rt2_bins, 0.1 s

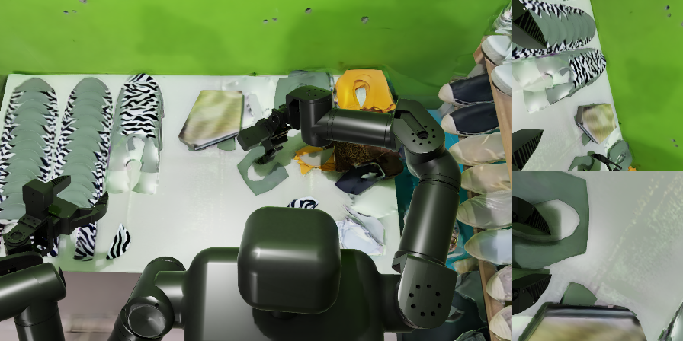R 431 58 24, -11 36 -93, 84 53 11, 51. L 264 443 234, 76 -30 -57, -38 -93 -2, 94. Camera -24 45 1207, 32 1 -95, 1 -100 0

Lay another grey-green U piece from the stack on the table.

0 121 122 135 127 127 127 99 128 128 128 128 128 128 0
